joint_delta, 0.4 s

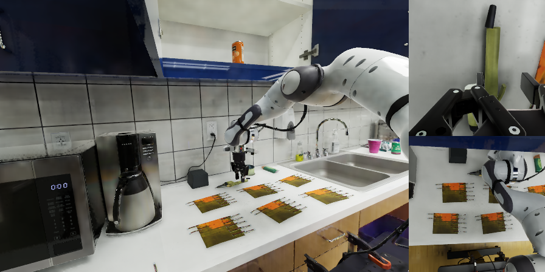R joints -12 54 10 -77 -11 128 -93, 725 -59 35, -4 0 -100, -100 -4 4, 49. Camera -46 487 424, 91 -39 -13, -40 -91 -5

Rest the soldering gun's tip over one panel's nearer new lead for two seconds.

R497527500515500528493499
